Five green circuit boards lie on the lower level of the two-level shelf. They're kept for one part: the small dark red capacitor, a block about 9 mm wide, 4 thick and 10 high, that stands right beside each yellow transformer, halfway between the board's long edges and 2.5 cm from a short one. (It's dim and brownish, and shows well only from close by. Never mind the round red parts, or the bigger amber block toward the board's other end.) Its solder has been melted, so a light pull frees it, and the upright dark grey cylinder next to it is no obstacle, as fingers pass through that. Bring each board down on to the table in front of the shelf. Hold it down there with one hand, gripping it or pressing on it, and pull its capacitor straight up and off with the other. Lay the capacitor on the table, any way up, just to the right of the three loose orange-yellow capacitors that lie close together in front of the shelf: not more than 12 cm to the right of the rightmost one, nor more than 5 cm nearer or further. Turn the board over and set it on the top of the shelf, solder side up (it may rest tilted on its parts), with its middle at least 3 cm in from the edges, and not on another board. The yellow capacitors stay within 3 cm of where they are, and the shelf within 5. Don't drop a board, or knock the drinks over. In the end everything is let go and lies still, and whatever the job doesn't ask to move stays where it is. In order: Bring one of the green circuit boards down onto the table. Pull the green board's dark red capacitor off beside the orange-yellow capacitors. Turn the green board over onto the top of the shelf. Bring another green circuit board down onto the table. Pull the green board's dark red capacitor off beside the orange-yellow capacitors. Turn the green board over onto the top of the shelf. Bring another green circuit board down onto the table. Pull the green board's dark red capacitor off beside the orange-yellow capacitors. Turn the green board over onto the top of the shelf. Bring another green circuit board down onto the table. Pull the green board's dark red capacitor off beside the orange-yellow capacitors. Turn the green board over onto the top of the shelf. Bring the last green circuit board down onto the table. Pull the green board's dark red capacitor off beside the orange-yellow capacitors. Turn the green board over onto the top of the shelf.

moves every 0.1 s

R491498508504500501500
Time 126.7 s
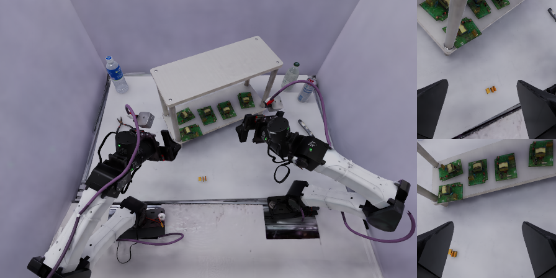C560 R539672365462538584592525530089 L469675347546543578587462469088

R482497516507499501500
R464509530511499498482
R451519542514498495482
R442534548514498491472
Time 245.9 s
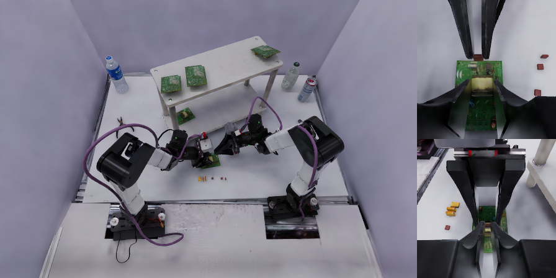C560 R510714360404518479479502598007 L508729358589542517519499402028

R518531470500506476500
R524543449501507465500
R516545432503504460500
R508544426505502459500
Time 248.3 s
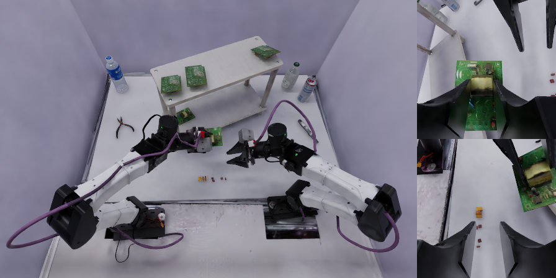C560 R521686342403524505503495600032 L508680354592529527506556418028

R527437512491514522509 L507471491553509499490
R523435517494515522506 L507469490554509499490
R507444518497512517505 L506468489554509498490
R493453518499509512500 L506467488554509498490
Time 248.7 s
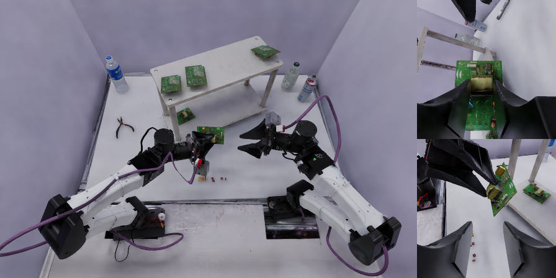C560 R529666347402503520520499598040 L508675350595517527498588453028

R484472510499504506500 L505470487551509497490
R481487507498501502500 L506472486548509497490
R487498506 L505481488534507498490
R492501507498502499500 L505487490523506498490
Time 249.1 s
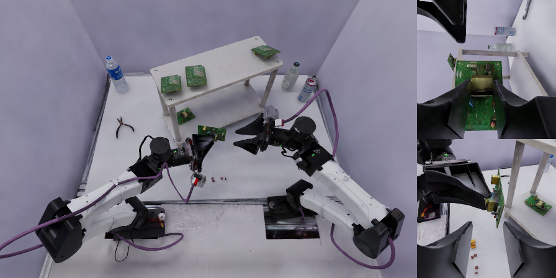C560 R525661347402500518518500598040 L508671348597507525495599490028

R496500507499503499500 L505490493513504498490
R496500506 L505493494507504498490
R497501506 L505494494504503498490
R497504506 L505495495502503498490
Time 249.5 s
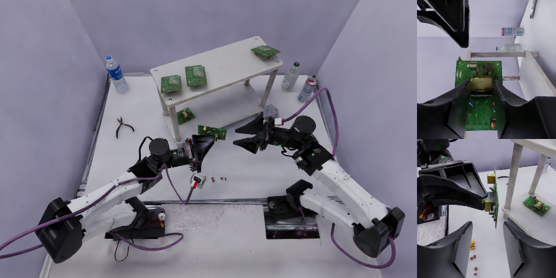C560 R524660347402500519519500598040 L509669347597505524495600497028

R497504505 L505496495501503498490
R498502503 L504496496501502498490
L504497496
L503499498
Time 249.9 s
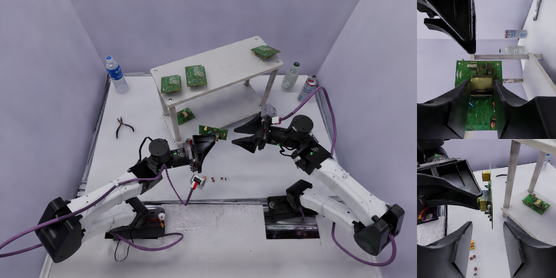C560 R524661348402501521521501598040 L509668346597503522497600500028

hold
L500502501
L500502501
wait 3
R497499503501501501500
R494497506502503501500
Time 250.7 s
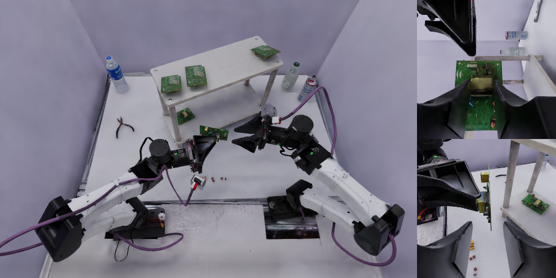C560 R523661349402501521521501598040 L510668346598503522497600500028

R484496508502503502500
R476494511502502502500
R474494510502501502500
R477494509502501502500
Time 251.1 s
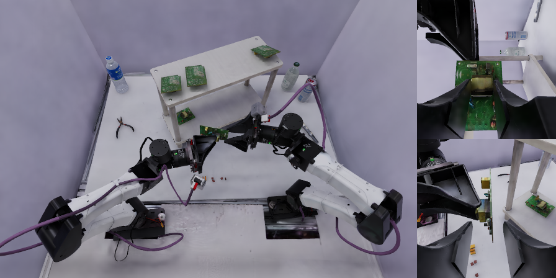C560 R517662349402503520520503598040 L510668346598503522497600500028

R486493506503501502500
R493491503503501503500
R498489502504501503461
R499491502504501503461
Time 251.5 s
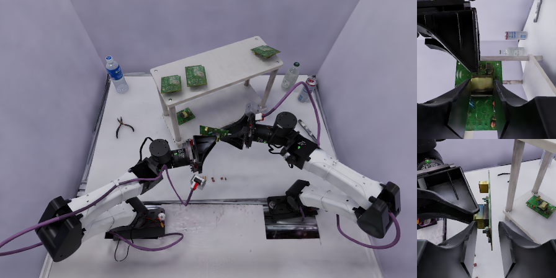C560 R514663351402505521521504598018 L510668346598503522498600499028

R499493501503500503474
R498492499502499503492
R498492499503499503492
R498492499503499503492
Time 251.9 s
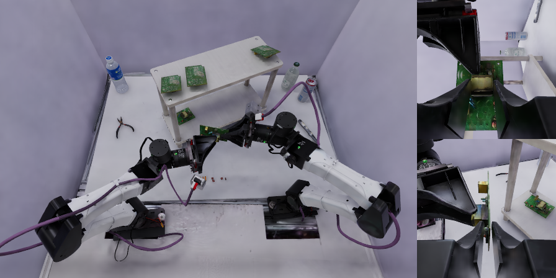C560 R514663351402505522522503598009 L510668346598503522498600499028

R498493499503499503492 L500503501499500501519
R498493498502498503492 L500504500499500502519
R499495501502498501492 L496507496498500503518
R502502505501499497492 L491510491496499504500
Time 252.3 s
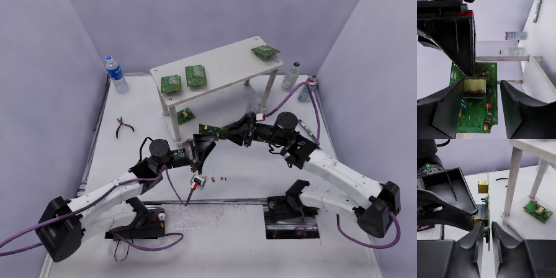C560 R513661351402502520520501598009 L510668345598503522497600499046

R512505516506504489492 L483512483494498503500
R522504526512508483492 L476514476492498503500
R539499537524516473492 L473524480481494500500
R552498541532521465492 L473532487470490498500
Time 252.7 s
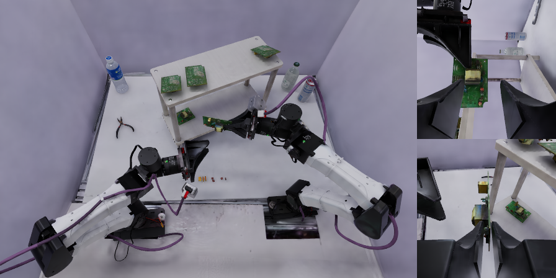C560 R517657356403505525524487596009 L504667339597501522499600497046

R559493541538525460492 L475548498456486496500
R565488541541527458492 L476560505445483495500
R566484541542529458492 L476565509440482495500
R567481542543530459492 L475563509439481494500
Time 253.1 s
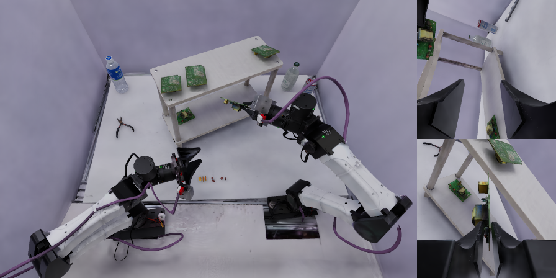C560 R532645369417516554533436569009 L496679337594508533509588453046

R567476542543531460492 L475560509440481493506
R567469541545532462492 L476558506441482492506
R556465544544532466492 L477557504442483492506
R543461547544531470492 L479555503442484491500
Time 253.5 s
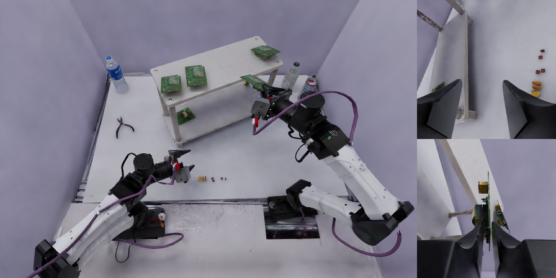C560 R546635380439509579521406527009 L488694342587521545529552420052

R516476558536525475492 L480555502445485492500
R495495568528521479492 L481553502447486492500
R479517574514514484492 L484542500460489494500
R475527570505509489492 L488531500472492496500
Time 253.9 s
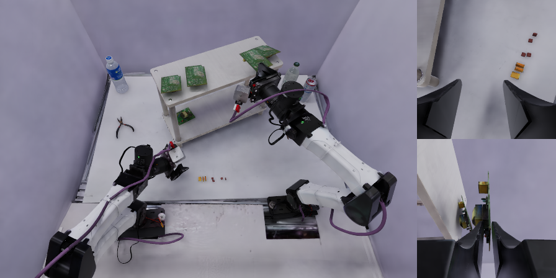C560 R542636400452500588504400502009 L481709345579540547547510412053

R482524554502506494492 L496515496485497497500
R490508539503504499492 L500506495492500497500
R500496526504504501492 L501500495496501497500
R506495518503504501492 L501500496497502498500
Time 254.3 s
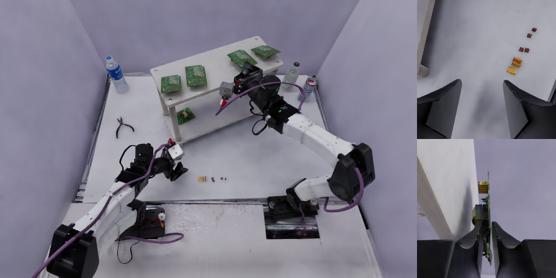C560 R535644412453504588499400504009 L480712345578543545549502413053

R510495510502504500492 L501500496498502498500
R510496506502504499492 L501500496
R509496505501503499492 L501499497
R509497505501503499492 L500500497
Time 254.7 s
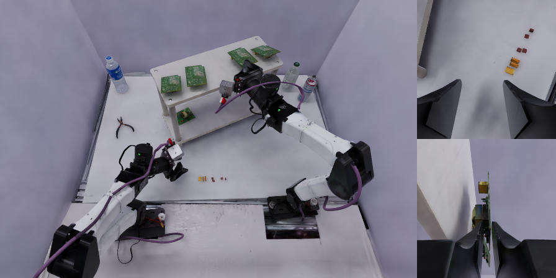C560 R535644413454502589500400502009 L480712345579542544548500412053

R509498505500503499492
R509499505500503499492
R508499504500503499492
R506500503
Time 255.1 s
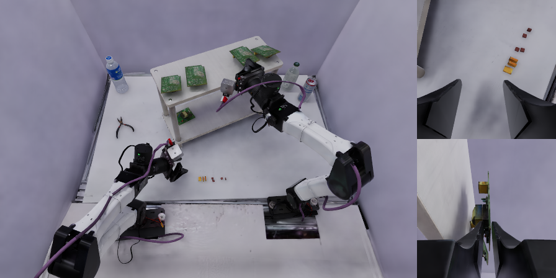C560 R536643414455501589500400501009 L480712344580542543548499412053

R503501501
R502502501
R501503500
R501503500
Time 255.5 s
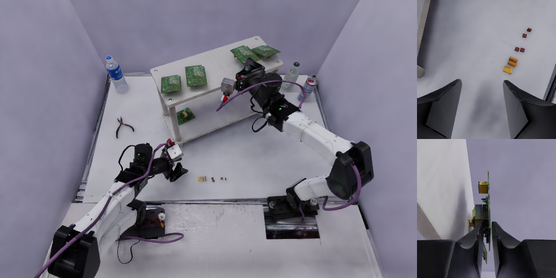C560 R537642414456501590500400501009 L480712344580542543548499412053

R500503500
R500503500
R500503500
R500503500
R500502500
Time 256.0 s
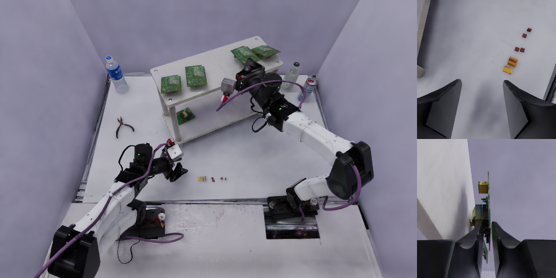C560 R537643414456502590499400501009 L480712344580542543548499412053

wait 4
R499501500
R499501500501500501492
R497506501
R496511501
R496514501
R497517499500500500492
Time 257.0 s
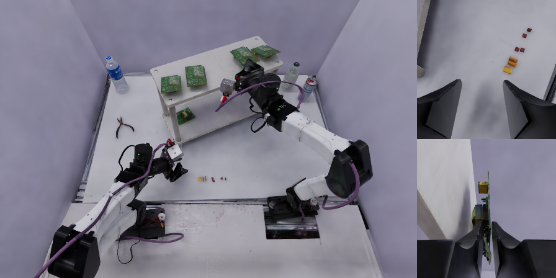C560 R537645415457502590499400502009 L480712344580542543548499412053

R497515498500500500522
R497510498500500500522
R497507498500500500520
R497511498
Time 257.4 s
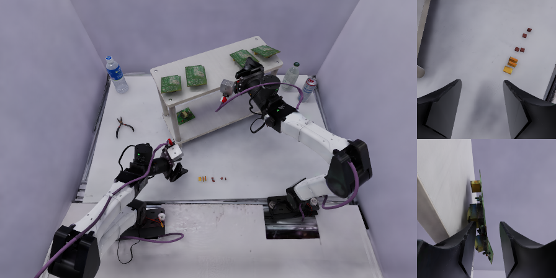C560 R537645415457500590500400500030 L480712344580542543548499412053

R500514493497500499500
R502515489497500498500
R511515474496500498500
R520514459495501499500
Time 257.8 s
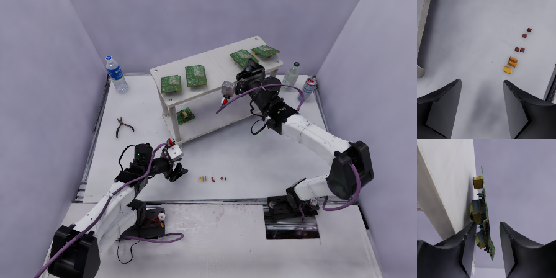C560 R539646413458501591499400501030 L480712344580542543548499412053

R523514448493503505500
R520513444491504512500
R497532453482504527500
R478554464474505539500
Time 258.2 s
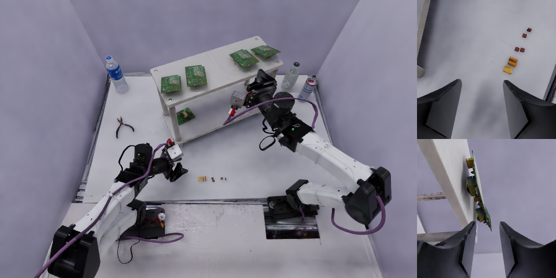C560 R543644397460497591515401504030 L480712344580542543548499412053

R455575474465504547507
R444587478460503551507
R440585479460504553508
R439581478460505555500
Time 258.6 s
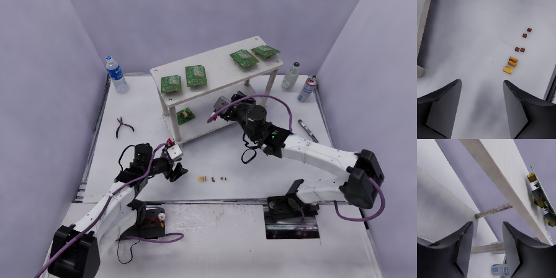C560 R525665390457512590553423535038 L480712344580542543548499412053

R438574476462505556506
R437571475462504557500
R438567477464504553506
R439566478466503548500
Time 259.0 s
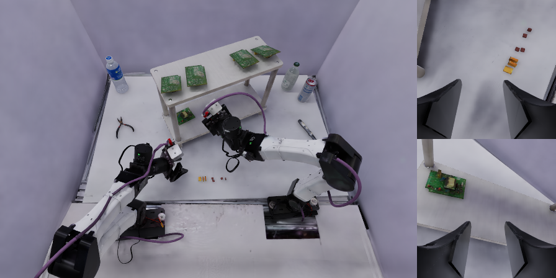C560 R506687385453522585580470552044 L480712344580542543548499412053

R446557492473501535500
R451547505481499523500
R455529523489498514500
R456513537495498509500
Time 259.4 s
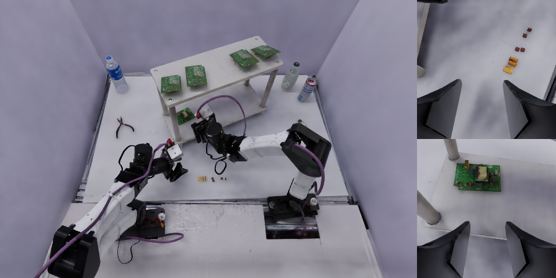C560 R492704388450530581584495554046 L480712344580542543548499412053

R461504546498499506500
R465506547499499504500
R473507534
R480508523499498501500
